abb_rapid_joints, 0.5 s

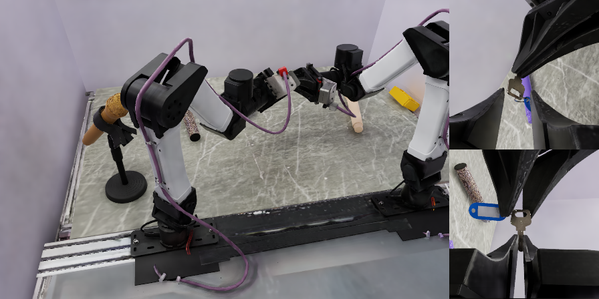R joints 17 99 43 49 -75 -94, 337 -42 195, -4 100 -3, 4 3 100, 6. L joints -45 87 33 55 4 42, 319 -4 197, 64 -77 2, -56 -49 -67, 33. Camera -489 273 687, 75 -13 -65, -18 -98 -1
T_ROB_R: MoveAbsJ [16.9,99.0,43.1,49.1,-75.5,-93.8], vmax, fine, tool0;
T_ROB_R: g_MoveTo 6.4;
T_ROB_L: MoveAbsJ [-45.4,86.9,32.9,54.5,4.4,42.1], vmax, fine, tool0;
T_ROB_L: g_MoveTo 33.0;

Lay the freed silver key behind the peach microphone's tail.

T_ROB_R: g_MoveTo 0.0;
T_ROB_L: MoveAbsJ [-45.3,88.2,31.4,56.3,5.0,42.0], vmax, fine, tool0;
T_ROB_L: g_MoveTo 33.5;
